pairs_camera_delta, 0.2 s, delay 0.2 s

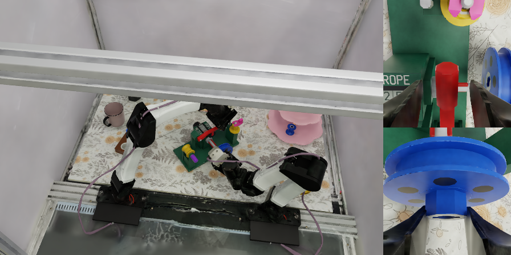R 143 129 1416, -29 -51 81, 70 -69 -18, 32. L 122 -13 1402, 44 30 85, 55 65 -52, 42. Camera 1262, 0 -62 -78

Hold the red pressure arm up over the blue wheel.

R: position x=-10 y=-5 z=-4 rotation rx=+0.3 ry=-1.6 rz=+0.0 grip=-32 | L: position x=+2 y=+2 z=+5 rotation rx=-0.4 ry=-0.3 rz=+0.1 grip=-42
